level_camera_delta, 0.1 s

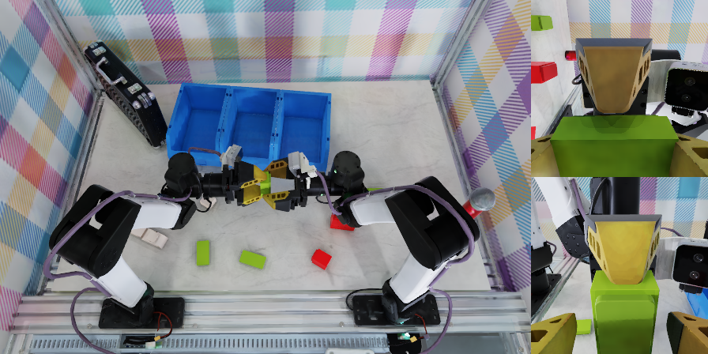R -12 760 414, -100 -1 -2, -2 1 100, 60. L -24 758 416, 100 1 1, 1 -100 1, 63. Camera 950, -2 87 50, 100 2 0

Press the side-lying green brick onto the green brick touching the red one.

R500499500500500500499 L500500500500500500459
